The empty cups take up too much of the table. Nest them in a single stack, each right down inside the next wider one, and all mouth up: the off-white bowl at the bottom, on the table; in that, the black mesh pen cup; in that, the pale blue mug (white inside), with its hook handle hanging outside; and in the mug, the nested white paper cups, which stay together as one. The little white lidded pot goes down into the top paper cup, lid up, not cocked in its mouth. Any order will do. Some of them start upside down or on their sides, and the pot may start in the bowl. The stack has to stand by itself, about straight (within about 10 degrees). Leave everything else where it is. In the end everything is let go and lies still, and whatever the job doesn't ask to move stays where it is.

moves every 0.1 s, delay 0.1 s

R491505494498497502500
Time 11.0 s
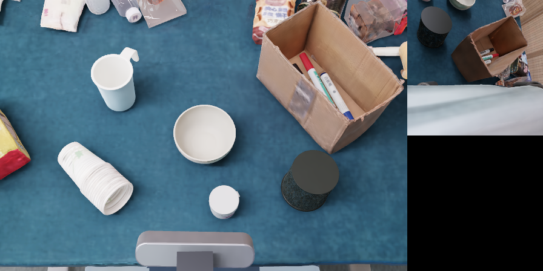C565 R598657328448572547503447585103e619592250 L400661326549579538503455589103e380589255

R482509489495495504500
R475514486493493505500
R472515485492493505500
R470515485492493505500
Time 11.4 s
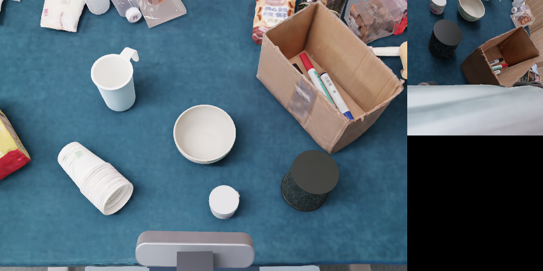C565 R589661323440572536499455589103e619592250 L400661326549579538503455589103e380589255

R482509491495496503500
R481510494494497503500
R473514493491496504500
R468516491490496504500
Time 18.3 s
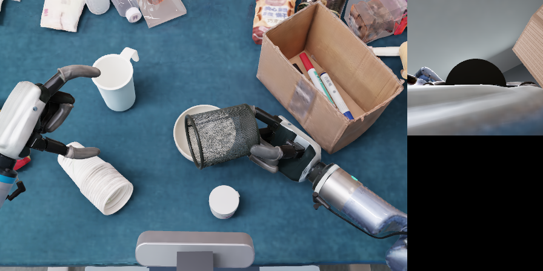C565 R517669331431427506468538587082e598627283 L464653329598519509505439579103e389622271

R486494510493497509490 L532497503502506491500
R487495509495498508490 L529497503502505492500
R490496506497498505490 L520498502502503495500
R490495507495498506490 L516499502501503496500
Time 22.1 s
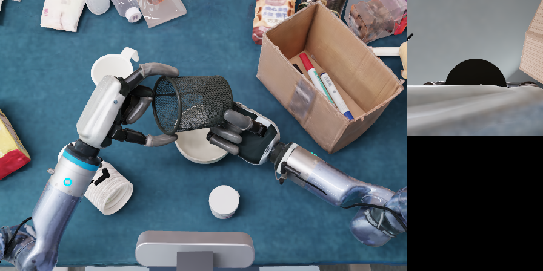C565 R506665340451415519449546573082e587630291 L489657334600504500503436577086e406638279

hold
hold
hold
R500500500500500500526
R500500500500500500526
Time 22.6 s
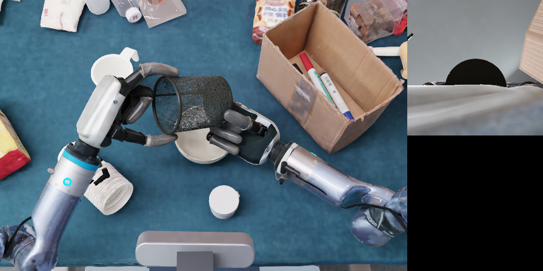C565 R506665340451415519449546573082e587630291 L489657334600504499503437577086e406638280

R500500500500500500515
R501501501500501500505 L501500498
L501500498
L501500498
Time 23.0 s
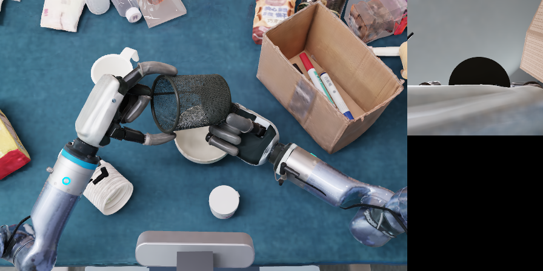C565 R506665340451415519449545573096e587629291 L488657334600504500503436577086e406638280

L501500498
R509493504501501499500 L494497496499500501490
R517485506501501497500 L487494495499499502490
R524482508505502491500 L492499499496498508490
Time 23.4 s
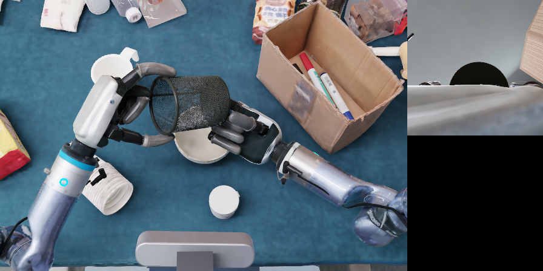C565 R509662341450415519450546574096e590625292 L486655333600506500503437578086e403635279

R526483508508503485500 L500505502493498514490
R523487507509504483500 L506508503491499515490
R519492505509504483500 L508508505491498515490
R515495503508503484500 L510508506491498515490
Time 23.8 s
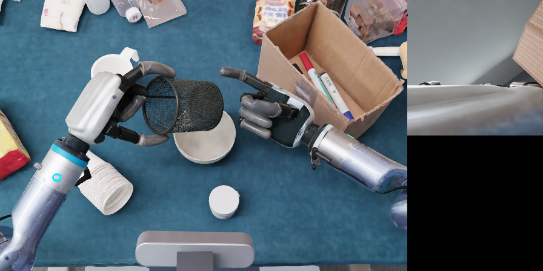C565 R517657342432427510464545582096e599612292 L487659335596529503514447584086e397628281

R514496503508504484500 L511507506491498514490
R513496502508504484500 L512507505491498514490
R513497502508504484500 L512507505491499514490
R513497503508504484500 L512507505490499514490
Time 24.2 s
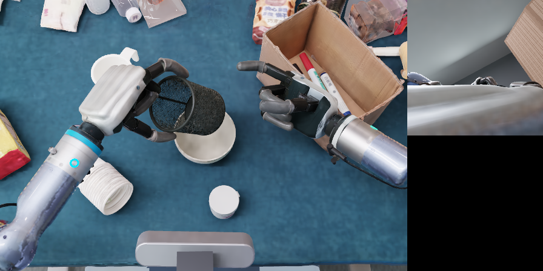C565 R522655343416446504479540589096e604602289 L491663338586551501522461590086e397623285

R513496502508504485500 L513507506491498514490
R513496502508504485500 L514506505491498513490
R513496502508504484500 L513506505491498513490
R513496502508504484500 L513507506491498514490
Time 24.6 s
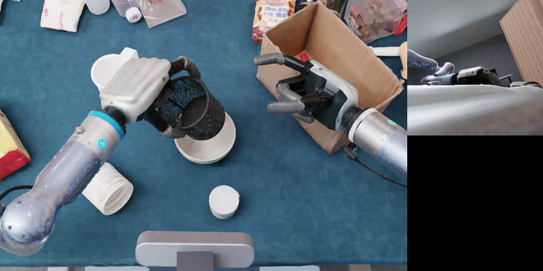C565 R527654343405467502492531595096e607594286 L495667340571570497526478594086e403619295

R513495502508504486500 L513507506492497513490
R508496502504503492500 L510503503495498507490
R507498502503503493500 L508503502496499506490
R506499500505502491500 L505506503496499509490
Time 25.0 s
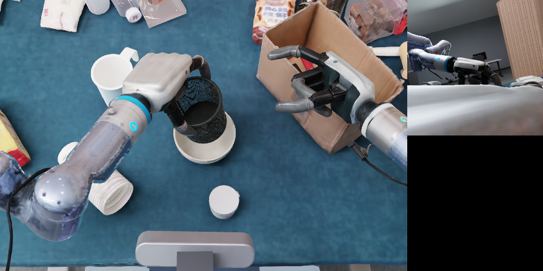C565 R530653343401483504500523597096e608588285 L499670342560580492525491596086e414616305

R506497501505502493500 L507504504496499507490
R505498501503501494500 L505503503497499505490
R504498501502501495500 L504504503498499505490
R503498500503501496500 L504505502498499504490
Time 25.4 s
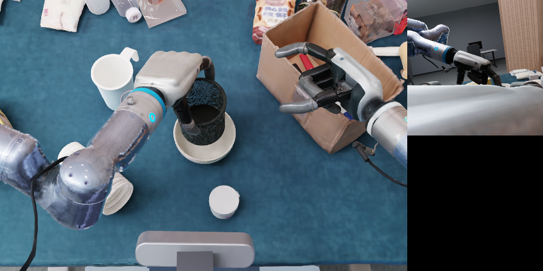C565 R533652343400493506504518598096e608586285 L500672343552584489524497597086e421614310

R503499500503501496500 L504505502498500504490
R503500500502501496500 L502505502498500503490
L502502501
hold
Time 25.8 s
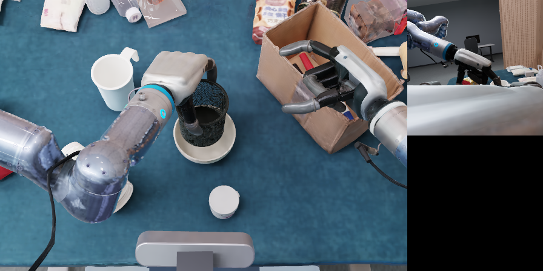C565 R534652343400497506506514599096e608585285 L501674344549586487524501597086e424614311

hold
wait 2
L502508500
L503516500
L501521499
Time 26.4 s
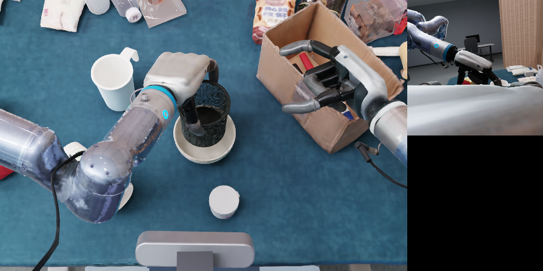C565 R533652343400497506506514599096e608585285 L502677344549586487524501597086e425615311

L499520500
L499517500
L499514500
L499509500
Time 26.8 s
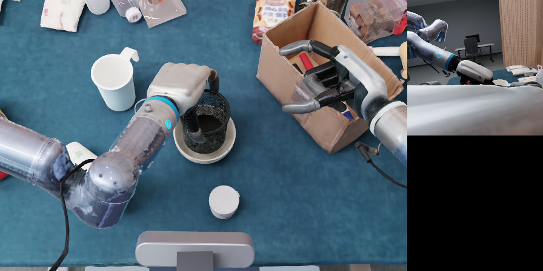C565 R534652343400497506506514599096e608585285 L502684344549586487524501597086e425619309

L499508500
L500508500
L499508499
L499508499
